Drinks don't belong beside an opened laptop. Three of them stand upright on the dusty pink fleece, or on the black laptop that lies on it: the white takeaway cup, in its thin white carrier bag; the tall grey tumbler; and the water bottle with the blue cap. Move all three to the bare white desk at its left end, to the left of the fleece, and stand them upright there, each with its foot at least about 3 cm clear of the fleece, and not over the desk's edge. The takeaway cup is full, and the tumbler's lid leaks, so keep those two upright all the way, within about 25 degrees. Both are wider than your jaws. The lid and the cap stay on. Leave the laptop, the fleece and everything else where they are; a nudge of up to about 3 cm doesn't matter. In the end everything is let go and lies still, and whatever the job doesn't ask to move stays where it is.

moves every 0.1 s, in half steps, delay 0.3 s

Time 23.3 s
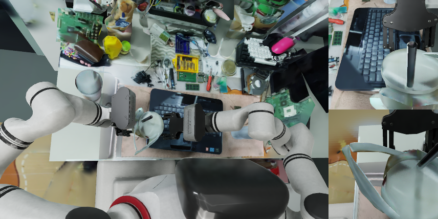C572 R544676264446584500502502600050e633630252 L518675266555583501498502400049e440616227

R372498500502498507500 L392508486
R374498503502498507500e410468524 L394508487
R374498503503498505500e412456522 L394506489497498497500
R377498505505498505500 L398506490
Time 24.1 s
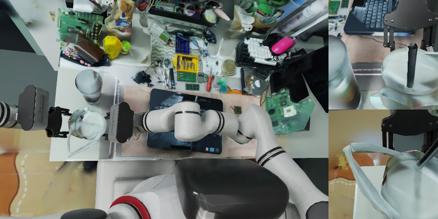C572 R497680263445583500501501600050e594623260 L471679265556583502500502400049e434608212

R481520504 L502526490
R489514503 L511518490
R489506502e503484511 L511510490
R489498503e503484511 L511502490
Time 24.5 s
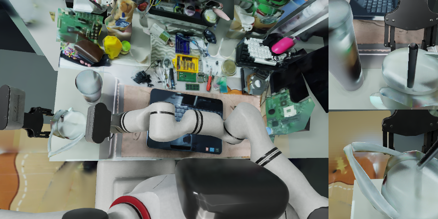C572 R486685263445583500500500600050e584618260 L460684265556583502501501400049e434608216

R490490506 L510498492
R490490506 L510498492
R488490505 L510498492
R489490503 L509498490
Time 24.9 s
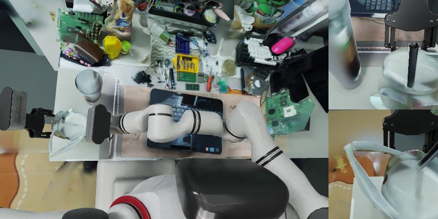C572 R486688263445583500500500600050e584617261 L460687265556583501501501400049e435609217

R490490506 L509498490
R490490506 L509498490
R489490503 L509498490
R491492504 L511498490
R491492504 L511498490
R491492504 L511498490
R491492504 L511496490
R491492504 L511496490
R491492504 L511496490
R491492504 L511496490
R491492504 L511496490
R491492504 L511496490
R497492503 L502496490
R503492503 L492496490
R509494504 L488496491
R515498506e518476521 L483496492
R517502506e515470522 L481496491
R519500509 L480498491
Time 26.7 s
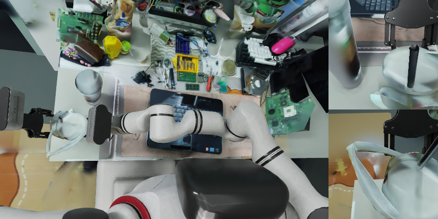C572 R485686263443582500500500600050e586616261 L459687265557582501500501400049e435609218

R520486509 L476486488
R523470508 L474474490
R531438509e526446529 L463452491498502501506
R539414507e531432534 L455438491498500500506
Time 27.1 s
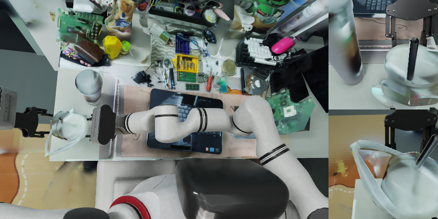C572 R487685262442582500500500600050e589612265 L456686265558582501500501400049e435608221

R570412519 L450432494498500500509
R597424523 L452432493498500501506
R622454531503504497500 L463446493496500501506
R632476532502506499500 L473462491e516466555
